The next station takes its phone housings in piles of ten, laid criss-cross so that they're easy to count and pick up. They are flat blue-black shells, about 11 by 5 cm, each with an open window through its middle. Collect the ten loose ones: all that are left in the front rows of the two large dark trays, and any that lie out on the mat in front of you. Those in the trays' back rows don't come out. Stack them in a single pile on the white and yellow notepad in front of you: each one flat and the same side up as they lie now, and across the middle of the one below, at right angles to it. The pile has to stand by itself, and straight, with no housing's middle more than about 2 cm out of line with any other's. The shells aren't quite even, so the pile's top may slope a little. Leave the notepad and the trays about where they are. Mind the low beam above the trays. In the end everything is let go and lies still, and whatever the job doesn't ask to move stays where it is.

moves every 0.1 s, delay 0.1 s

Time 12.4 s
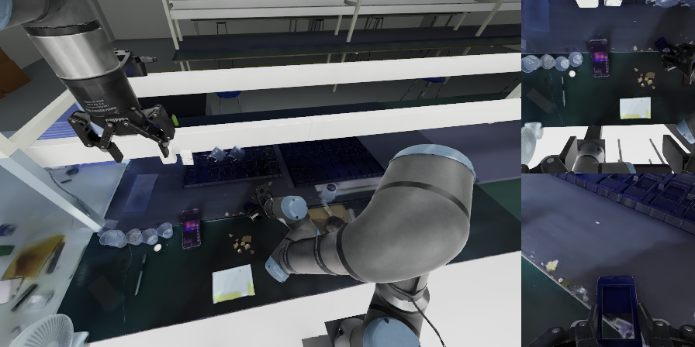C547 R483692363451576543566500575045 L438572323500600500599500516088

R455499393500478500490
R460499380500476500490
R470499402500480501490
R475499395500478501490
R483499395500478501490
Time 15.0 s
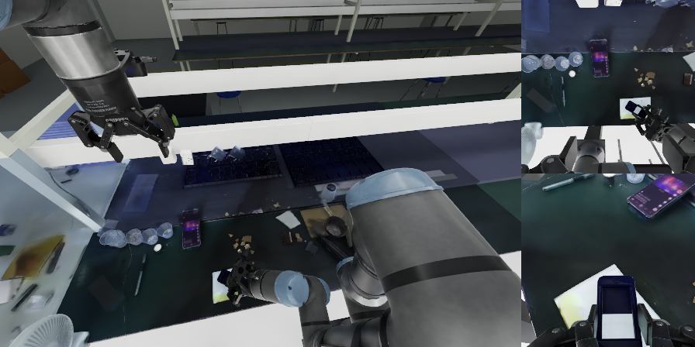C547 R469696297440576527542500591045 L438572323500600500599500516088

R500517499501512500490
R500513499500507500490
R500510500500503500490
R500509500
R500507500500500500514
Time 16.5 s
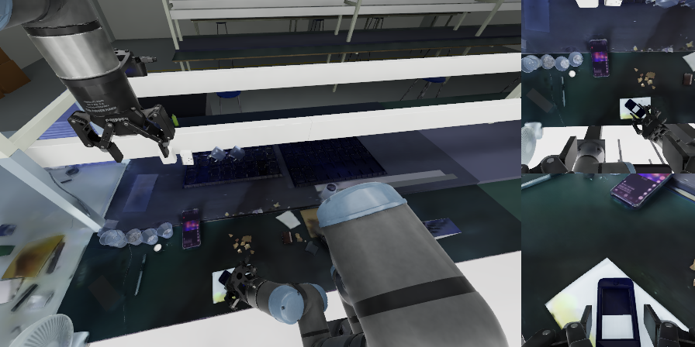C547 R469700297444576533551500586057 L438572323500600500599500516088

R499483500
R499487500
R499491500
R499494500
R499497500
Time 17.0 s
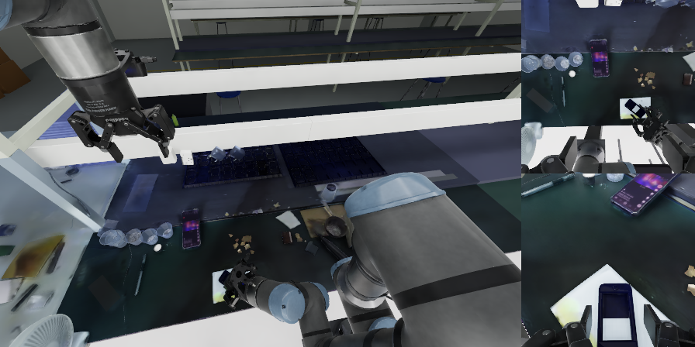C547 R469696297444576533551500586057 L438572323500600500599500516088

R500498500
R499499503
R499499511500502500500
R499499524500505500500
R499500541499509499500
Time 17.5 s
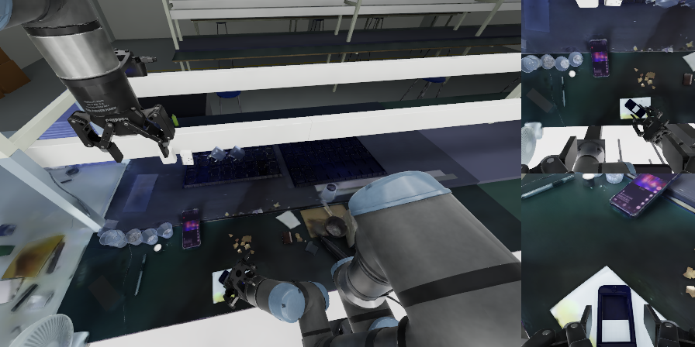C547 R469695298444576534552500586057 L438572323500600500599500516088

R501501560499512499500
R504501579499515499500
R511500598499518499500
R520500616499521499500
R532499632499523499500
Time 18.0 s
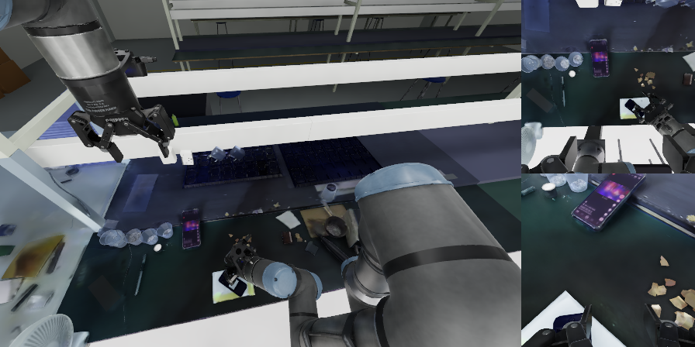C547 R469695320450576541564500577057 L438572323500600500599500516088

R529499605499518499500
R541498614499519499500
R556497623499520499500
R548497599499516499500
R565496612500518500500
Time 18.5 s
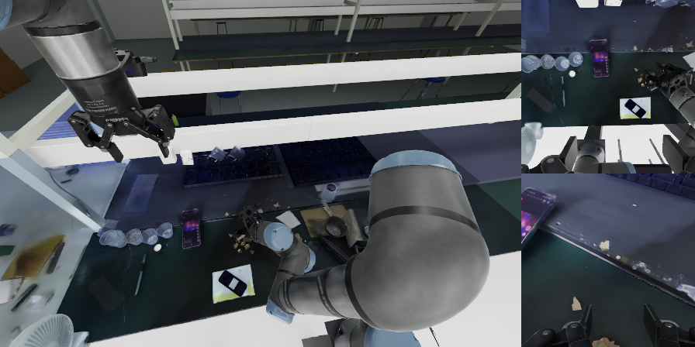C547 R480694356460577550579500562057 L438572323500600500599500516088

R583495619500520500500
R570496596500516500500
R589495604500518500500
R569497575500513500500
R588495583500515500500
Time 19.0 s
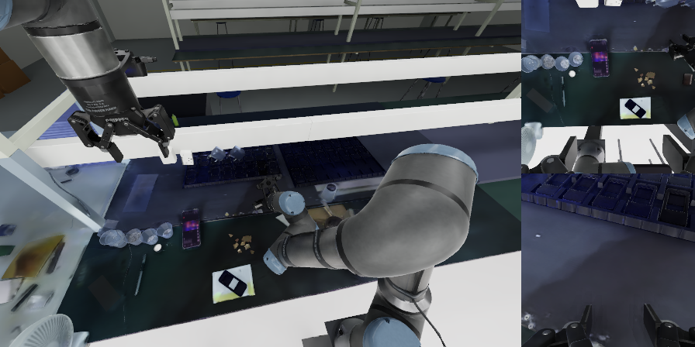C547 R502692387470577556588500547057 L438572323500600500599500516088

R606494588501517500500
R589495571501514500500
R604494573501515500500
R612494568501515500500
R590496552501511500500
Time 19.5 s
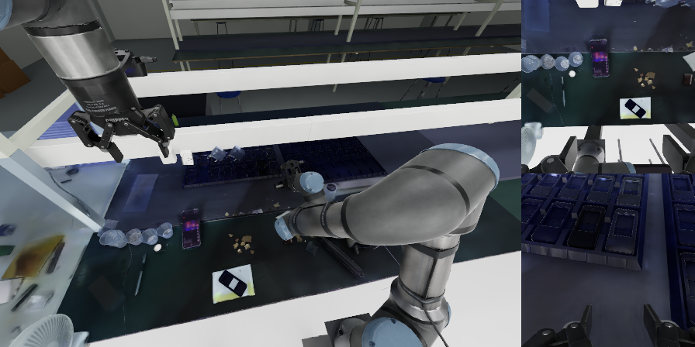C547 R530690410479576561595500532057 L438572323500600500599500516088

R594496548501511500500
R590496541501511500500
R584496535501510500500
R569497527500508500500
R547499517500505500500
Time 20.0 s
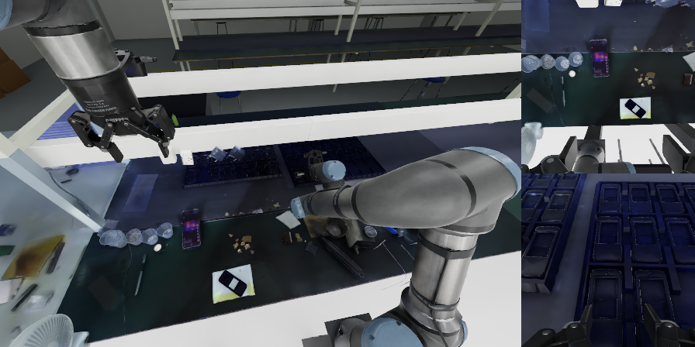C547 R555688423485576564598500522057 L438572323500600500599500516088

R528500510
R515501505
R507502502
R503502501
R501502500
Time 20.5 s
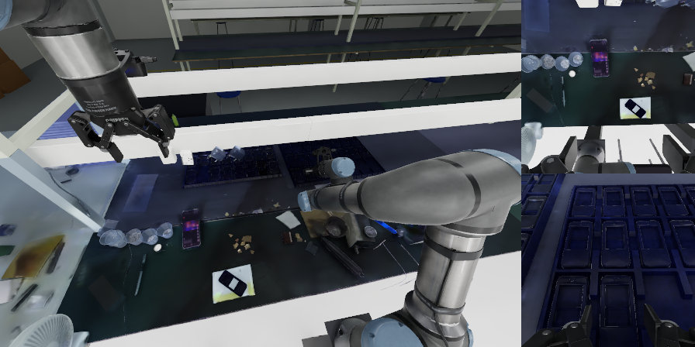C547 R564688427488575564598500519057 L438572323500600500599500516088

R501502500
hold
hold
hold
hold
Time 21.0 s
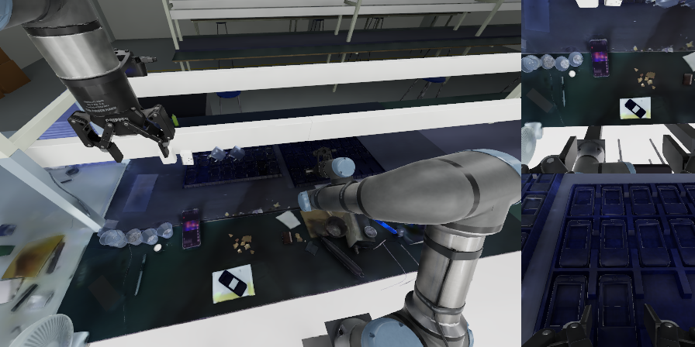C547 R564688427488576564598500519057 L438572323500600500599500516088

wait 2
R499504504
R499508507
R498512510
R499513511
R499512510
R499512508
R499512506
